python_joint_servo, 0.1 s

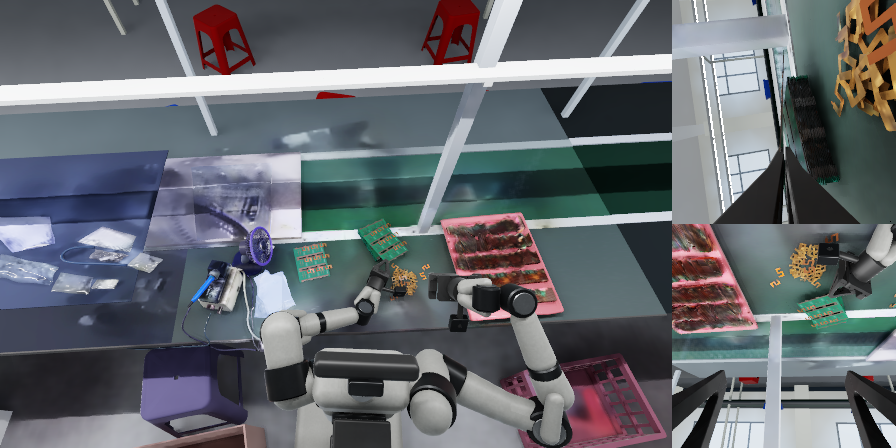R joints 51 82 114 -138 24 -67 -92, 277 -243 338, 54 1 -84, -3 100 -1, 89. L joints -16 10 -73 -78 -58 44 17, 471 -107 47, 92 -38 -14, -10 13 -99, 1. Camera -115 40 1259, 52 3 -85, 5 -100 -1
right.servo_j([0.895, 1.431, 1.990, -2.413, 0.415, -1.171, -1.605])
right.gripper.move(0.089)
left.servo_j([-0.287, 0.174, -1.267, -1.367, -1.017, 0.760, 0.291])
left.gripper.move(0.001)

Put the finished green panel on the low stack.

left.servo_j([-0.245, 0.205, -1.217, -1.461, -1.127, 0.762, 0.198])
left.gripper.move(0.000)
